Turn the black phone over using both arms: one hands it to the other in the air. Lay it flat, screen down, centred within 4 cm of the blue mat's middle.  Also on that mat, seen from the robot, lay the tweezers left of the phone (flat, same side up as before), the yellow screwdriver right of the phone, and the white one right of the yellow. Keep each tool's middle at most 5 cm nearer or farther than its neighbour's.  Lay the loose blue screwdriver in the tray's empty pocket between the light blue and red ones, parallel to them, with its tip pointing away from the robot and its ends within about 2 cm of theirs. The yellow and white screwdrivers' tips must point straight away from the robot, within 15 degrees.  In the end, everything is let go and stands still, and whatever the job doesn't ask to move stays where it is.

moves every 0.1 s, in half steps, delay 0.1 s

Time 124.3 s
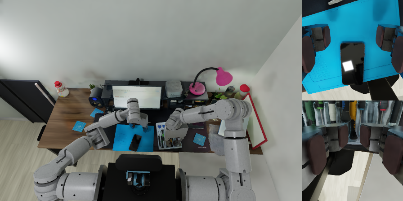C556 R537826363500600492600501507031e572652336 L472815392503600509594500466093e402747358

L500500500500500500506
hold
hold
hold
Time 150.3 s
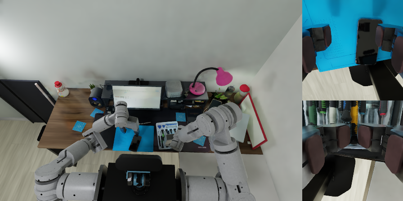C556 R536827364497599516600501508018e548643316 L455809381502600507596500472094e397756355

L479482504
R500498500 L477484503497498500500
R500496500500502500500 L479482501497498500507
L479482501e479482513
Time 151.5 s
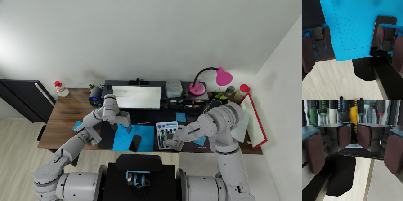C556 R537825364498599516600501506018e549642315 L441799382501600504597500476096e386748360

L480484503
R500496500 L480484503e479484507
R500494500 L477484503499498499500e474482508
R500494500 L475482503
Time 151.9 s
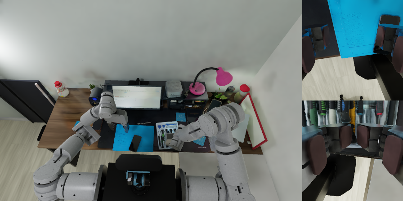C556 R537825364498599516600501505018e549641315 L436795382501600503597500478094e384745361

R500496500 L477482503499496501500
R500496500 L477482503
R500496500 L477482503
R500494500 L477484503499498499505
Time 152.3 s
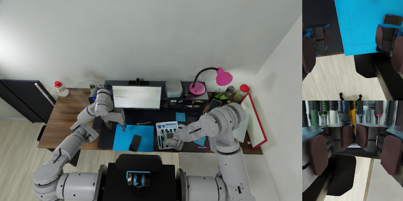C556 R537824364498599516600501505019e550641314 L432792383501600503598500479095e381743362

R500494500 L482486501e474482505
R500494500 L483486503e476480507
R500494500 L482486504499498501507
R500494500 L484488501
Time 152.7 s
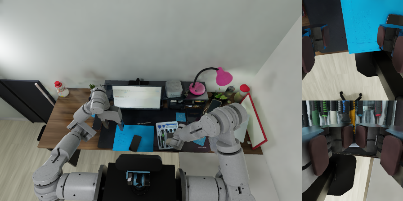C556 R537823364498599516600501504018e551640314 L428789383501600502598499480096e377740363

R500496500 L487490501
R500496500 L487492501500498500506
R500496500 L490492501e483486503
R500496500 L490492501e482484504
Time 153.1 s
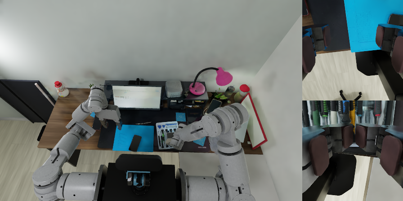C556 R537822364498599516600501504018e551639314 L425787383501600501598499481093e375739363

R500496500 L489492503500498500506
R500496500 L490494501
L493494501
R500496500 L494494500500500500505
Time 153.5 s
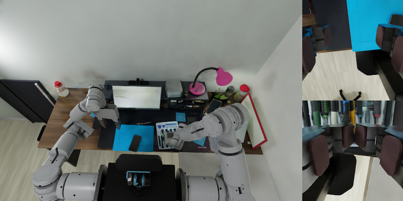C556 R537821364498599516600501504018e552639313 L423785383501600501598499482095e373737364

L494496500
R500490500 L487490501499498501500
R500482500 L479484501
R499486501 L486490503e482484501
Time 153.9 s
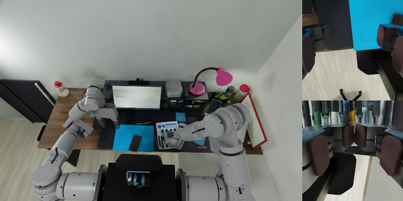C556 R537820364498599516600501504018e553638313 L421784383501600500598500483094e372735364

R499494501 L496498501e486490500
hold
hold
hold
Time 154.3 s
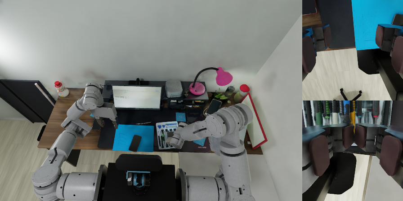C556 R537819364498599516600501504018e554637312 L419783383500600500599500483094e370734364

hold
hold
L500500500500498500505
hold
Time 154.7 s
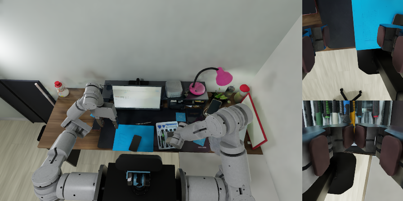C556 R537819364498599516600501504018e554637312 L419783383500600500599500483096e370734364

hold
L500500500500500500506
hold
hold
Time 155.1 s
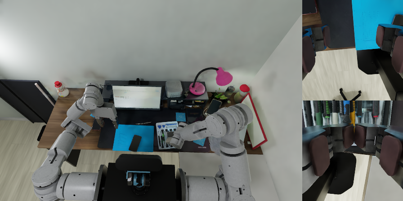C556 R537819364498599516600501504018e554637312 L419783383500600500599500484093e370734364

L500500500500500500507
hold
hold
L500500500500500500506
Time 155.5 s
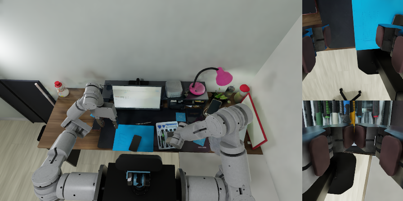C556 R537819364498599516600501504018e554637312 L419783383500600500599500484095e370734364

hold
hold
hold
hold
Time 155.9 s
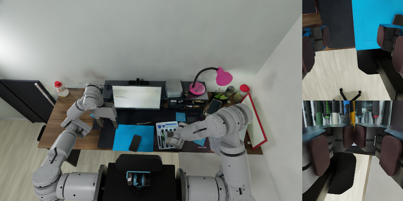C556 R537819364498599516600501504018e554637312 L419783383500600500599500484095e370734364

hold
hold
hold
hold
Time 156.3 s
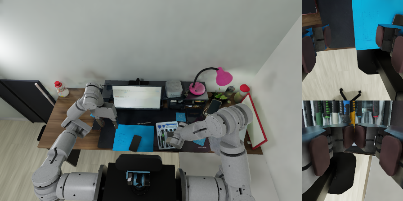C556 R537819364498599516600501504018e554637312 L419783383500600500599500484095e370734364

hold
hold
L500498500500500500505
hold
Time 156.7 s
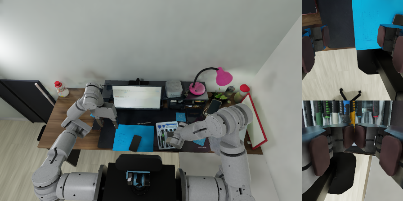C556 R537819364498599516600501504018e554637312 L419783383500600500599500484097e370734364

hold
L500500500500500500506
hold
hold
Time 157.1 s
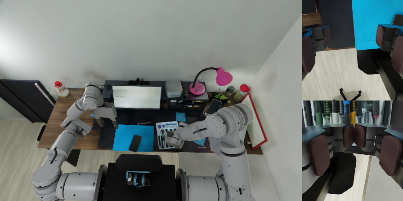C556 R537819364498599516600501504018e554637312 L419783384500600500599500484093e370734364

L500500500500500500507
hold
hold
L500500500500500500505
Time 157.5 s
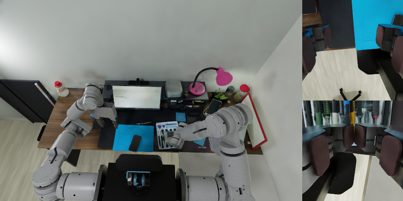C556 R537819364498599516600501504018e554637312 L419783384500600500599500484095e370734364

hold
hold
hold
hold
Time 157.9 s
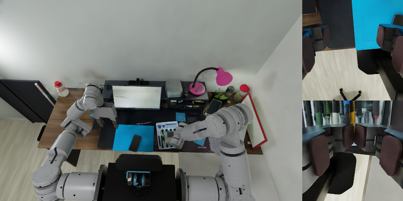C556 R537819364498599516600501504018e554637312 L419783384500600500599500484094e370734364

hold
hold
hold
L500500500500500500505
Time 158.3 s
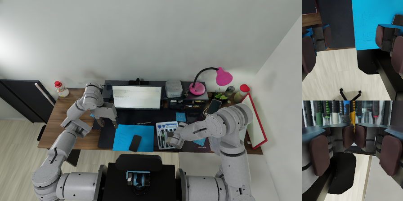C556 R537819364498599516600501504018e554637312 L419783384500600500599500484094e370734364

hold
hold
L500500500500500500505
hold
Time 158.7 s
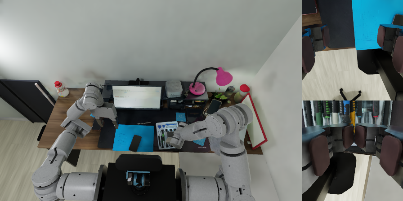C556 R537819364498599516600501504019e554637312 L419783384500600500599500484096e370734364

hold
L500500500500500500507
hold
hold
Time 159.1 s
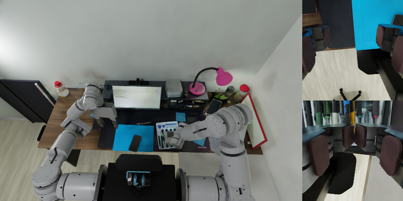C556 R537819364498599516600501504019e554637312 L419783384500600500599500484093e370734364

L500500500500500500506
hold
hold
hold
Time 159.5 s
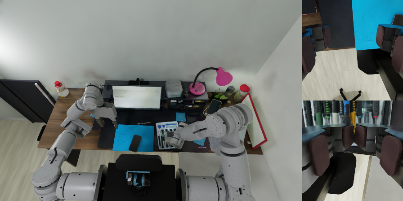C556 R537819364498599516600501504019e554637312 L419783384500600500599500484096e370734364

hold
hold
hold
hold
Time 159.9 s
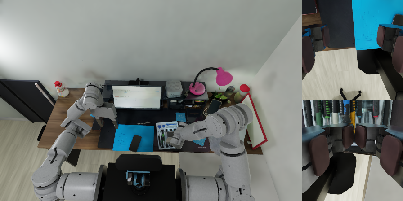C556 R537819364498599516600501504019e554637312 L419783384500600500599500484095e370734364

hold
hold
hold
L501500499500500500505
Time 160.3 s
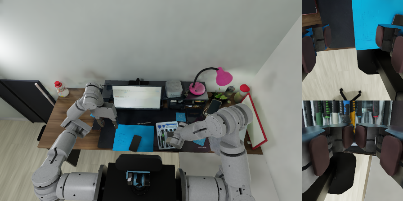C556 R537819364498599516600501504019e554637312 L419783384500600500599500484095e370734364

hold
hold
L500500500500500500506
hold
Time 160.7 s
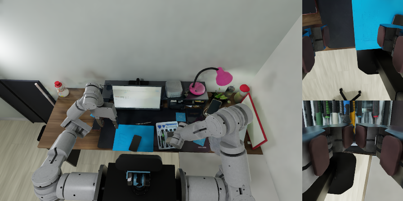C556 R537819364498599516600501504019e554637312 L419783383500600500599500484096e370734364

R500502500500502500540 L510506502
R500504500500500500540 L520514503500502500507
R500504500500500500522 L524516504501504499500
R499504499500500500509 L520514503
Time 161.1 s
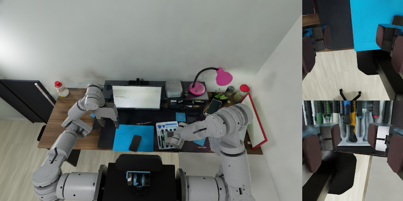C556 R537819364498599517600502504062e554637312 L422784384500600501599500483094e371734364

R500504500 L518512502500502500505
R500504500 L523514503
L525516503500504500500
R501502499 L523516503
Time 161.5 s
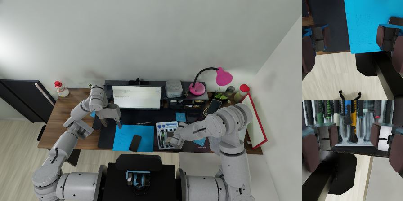C556 R536819364497599517600502504068e554637312 L426787385501600501598500482096e373736364

R500504500 L523516503503502500500
R500504500 L524516502e524518496
L521514502500504500500e527518496
R499502499 L524514502
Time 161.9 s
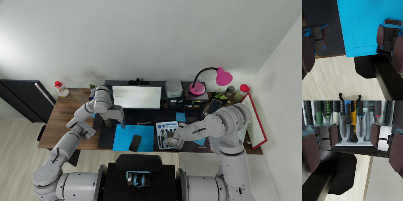C556 R536820364497599517600502505068e553638313 L432790386501600503598500480094e377738364

R499504499 L524514502501502499505
R501504499 L524514502
R500504500 L523516503501504501500
L524516504501504501505
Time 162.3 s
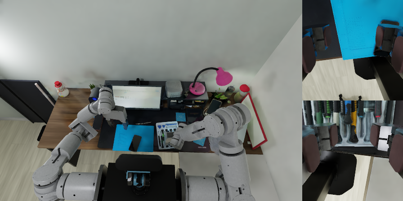C556 R536820364497599517600502505068e553638313 L436793386501600503598500478095e380740363

R500504500 L525516503e520514495
R500504500 L524516502501502499500e520516495
R501504499 L523514500501504499507
L523514503
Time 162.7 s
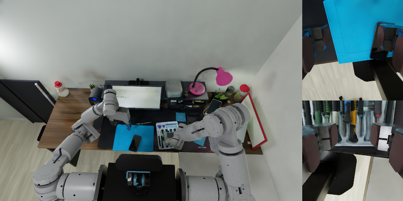C556 R536821364497599517600502505068e552638313 L441796387501600504597500477096e384742363

R499502499 L523516503
R499502499 L524516502501502499506
R500504500 L524514502
L523516503500504500500
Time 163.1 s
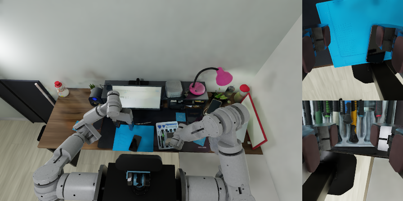C556 R536821364497599517600502505068e552639313 L446799388502600505597499476093e386743362

R499502499500498500500 L524516504501504501506
R499502499 L524516504
R500504500 L524514502501502499500
L521514502
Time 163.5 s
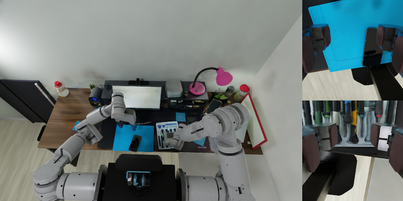C556 R536822364497599517600502505068e552639313 L451803389502600506597500474096e389743362

L523514503500504500500
R500502500 L524516502
R499504499 L524516502503502500500
L523516503
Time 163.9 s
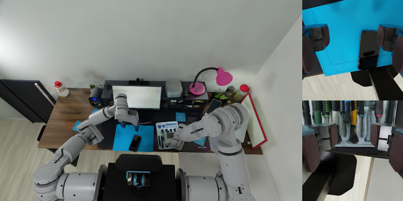C556 R536822364497599517600502505068e551639314 L456806390502600507596500472094e391744361

L523516503500504500500
R500502500 L523514503
L523512503e521510493
R500502500 L520512503503502500505e520512492
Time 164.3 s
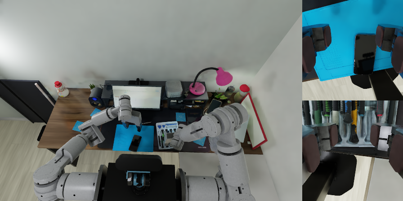C556 R536822364497599517600502505068e551640314 L461809390502600507596500470095e394745361

R500502500 L520512500
L517512500
R500502500 L516510502500502500506
L513508502
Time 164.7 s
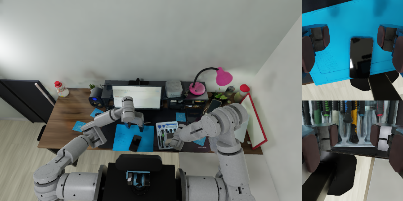C556 R536823364497599517600502505068e551640314 L464811391503600508595500470096e397746360

R501502499 L510508502
L510508502500502500507
L510506502
R500502500 L510504502
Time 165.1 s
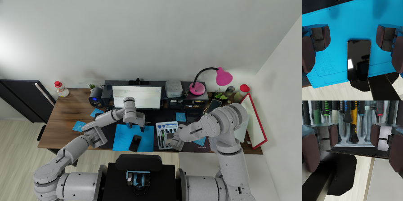C556 R536823364497599517600502505068e551640314 L467813391503600508595500469093e398746359

L508504500501502499506
L508504500e509510494
L506504500e511508494
L507504499500500500505
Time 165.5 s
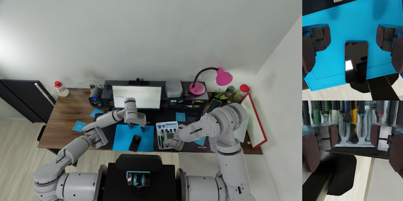C556 R536823364497599517600502505068e551640314 L469814392504600509595500468096e399747359

L506504500
L504502501
R500502500 L503502500
L504502501
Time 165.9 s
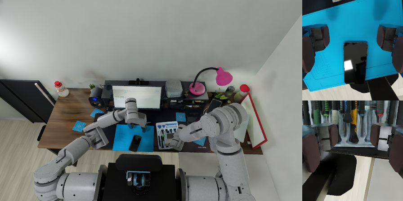C556 R536823364497599517600502505068e550640314 L469814392503600509595500468095e400747358

L506502500
L504504499
L503504500
L504502501500502500505
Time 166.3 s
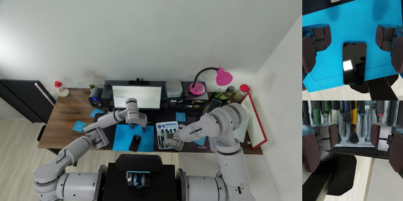C556 R536823363497599517600502506068e550640314 L470815392503600509595500468095e401747358

L504502501
L504502501
L504502499500502500505
L504502499
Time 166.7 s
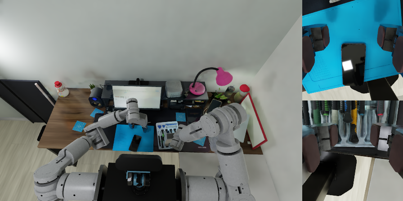C556 R536823364497599517600502506068e550640314 L471815392503600509594500467097e401747358

hold
L501500501500500500507
hold
hold
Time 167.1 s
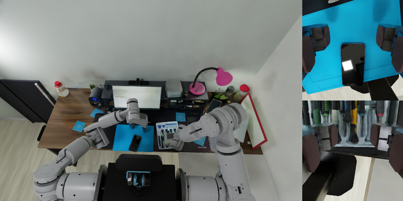C556 R536823364497599517600502506068e550640314 L471816392503600509594500467093e401747358

L500502500500500500506
hold
hold
L500500500500500500506
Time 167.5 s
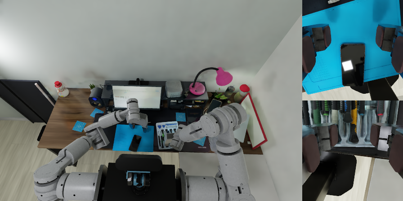C556 R536823363497599517600502506068e550640314 L471816392503600509594500467095e401747358

hold
hold
hold
hold
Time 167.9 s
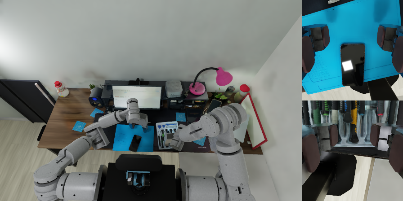C556 R536823363497599517600502506068e550640314 L471816392503600509594500467095e401747358

hold
hold
hold
hold
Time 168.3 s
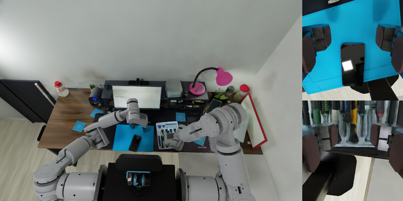C556 R536823364497599517600502506068e550640314 L471816392503600509594500467095e401747358

hold
hold
L500500500500500500505
hold
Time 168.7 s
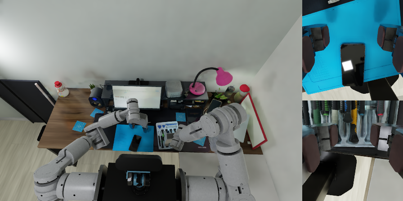C556 R536823364497599517600502506068e550640314 L471816392503600509594500467097e401747358

hold
L500500500500500500506
hold
hold
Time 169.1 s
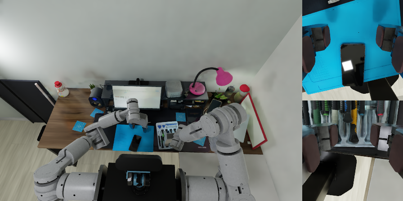C556 R536823364497599517600502506068e550640314 L471816392503600509594500467093e401747358

L500500500500500500507
hold
hold
L500500500500500500506
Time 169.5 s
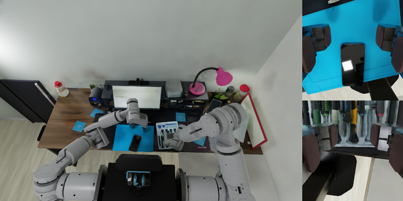C556 R536823364497599517600502506068e550640314 L471816392503600509594500467095e401747358

hold
hold
hold
hold
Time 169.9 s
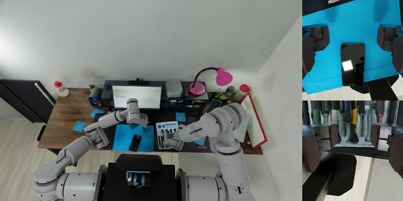C556 R536823363497599517600502506068e550640314 L471816392503600509594500467095e401747358

hold
hold
hold
hold
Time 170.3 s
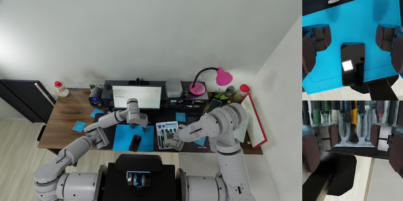C556 R536823363497599517600502506068e550640314 L471816392503600509594500467095e401747358

hold
hold
L500500500500500500505
hold
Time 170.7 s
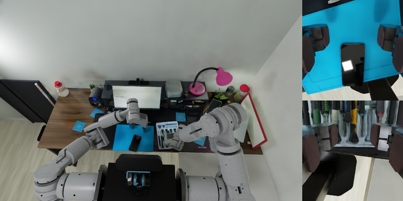C556 R536823363497599517600502506068e550640314 L471816392503600509594500467097e401747358

hold
L500500500500500500507
hold
hold
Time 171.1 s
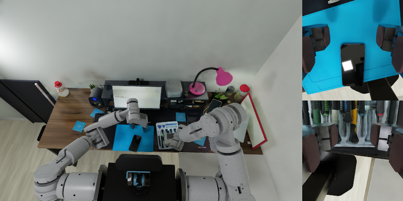C556 R536823363497599517600502506068e550640314 L471816392503600509594500467094e401747358

L500500500500500500506
hold
hold
L500500500500500500505
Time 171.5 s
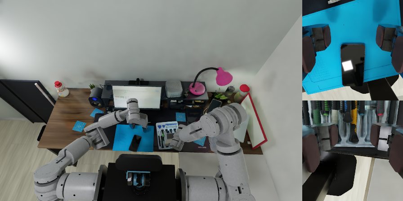C556 R536823363497599517600502506068e550640314 L471816392503600509594500467095e401747358

hold
hold
hold
hold
